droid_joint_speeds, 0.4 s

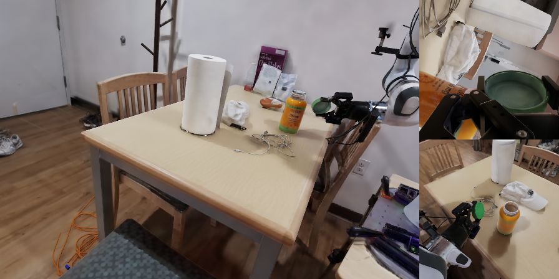R joints -3 23 -49 -149 101 82 -93, 443 -166 167, 85 52 -10, -12 37 92, 68. Camera 137 826 408, 58 -69 -43, -71 -69 14

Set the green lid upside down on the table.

[0.10, 0.09, 0.16, -0.05, 0.15, 0.33, 1.64, 0.69]
